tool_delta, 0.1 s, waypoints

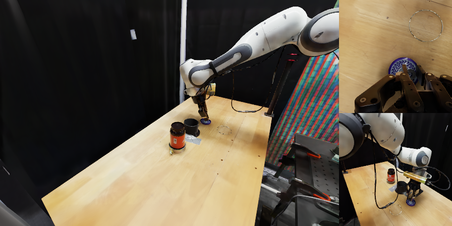R 218 440 702, 41 90 -14, -31 0 -95, 19. Camera 478, -1 50 87, 100 1 0

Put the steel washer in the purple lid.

R496500508500501501481
